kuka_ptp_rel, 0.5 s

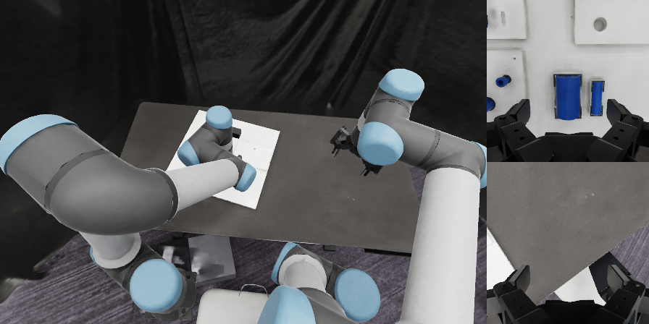R joints -205 -116 116 -89 -90 17, 330 -253 307, -2 1 -100, -66 -75 1, 85. L joints -213 -82 128 -136 -90 -18, 435 124 70, 1 0 -100, -27 -96 0, 85. Camera -87 49 963, 52 0 -85, 4 -100 3

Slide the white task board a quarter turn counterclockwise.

L: PTP_REL {A1 1.12, A2 1.93, A3 -3.46, A4 1.96, A5 0.25, A6 9.05}
L: GRIP(85.0)
